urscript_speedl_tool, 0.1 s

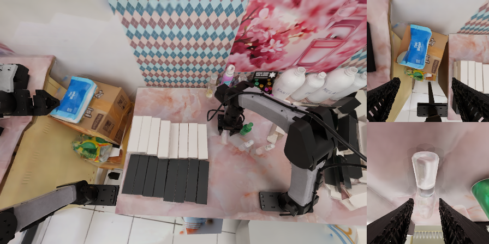R 181 681 208, -4 94 -33, 99 0 -13, 46. L -441 391 221, 1 87 49, 100 0 -2, 94. Camera 705, -2 93 36, 100 2 0

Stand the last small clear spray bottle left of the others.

speedl(in_tool([0.000, 0.000, 0.000, 0.00, 0.00, 0.00]), a=5) # right
rq_move(130) # right
speedl(in_tool([0.000, 0.000, 0.000, 0.00, 0.00, 0.00]), a=5) # left
rq_move(0) # left
